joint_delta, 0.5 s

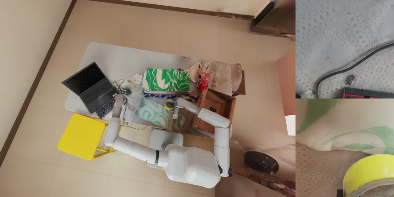R joints 97 -3 -116 -64 1 -23 65, 462 60 48, 14 -1 -99, 3 100 0, 12. L joints -97 80 108 -74 14 -32 -71, 397 582 63, 7 13 -99, -88 47 0, 33. Camera 149 284 1251, 27 5 -96, 16 -99 0

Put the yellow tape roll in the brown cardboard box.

R505499499497501502498488 L500500500500500500500501
